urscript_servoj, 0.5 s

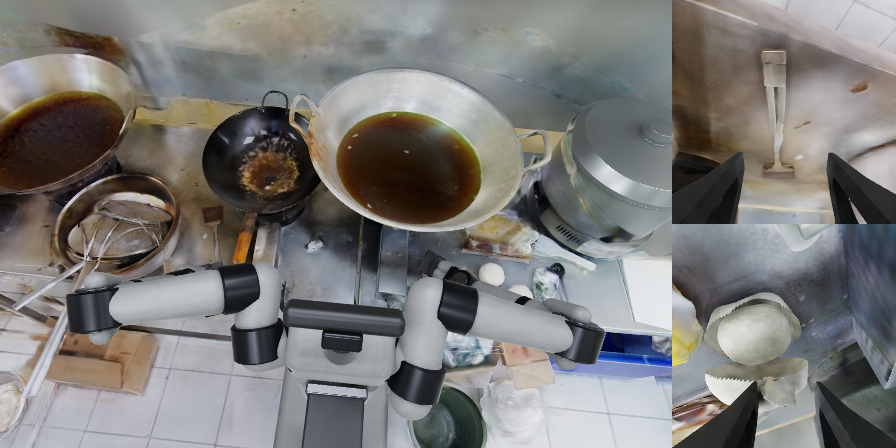R joints -33 89 -71 -131 -73 7 -33, 356 -264 85, 53 0 -85, 40 88 25, 35. L joints -31 111 -75 -129 -83 0 -19, 255 403 90, 43 15 -89, -34 94 0, 52. Camera -177 2 1185, 51 3 -86, 9 -100 1
servoj([-0.5781, 1.5604, -1.2336, -2.2835, -1.2711, 0.1220, -0.5741]) # right
rq_move(156) # right
servoj([-0.5428, 1.9443, -1.3048, -2.2465, -1.4507, -0.0034, -0.3402]) # left
rq_move(108) # left

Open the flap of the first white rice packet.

servoj([-0.5455, 1.5656, -1.2761, -2.3059, -1.3784, 0.2241, -0.5849]) # right
rq_move(153) # right
rq_move(107) # left
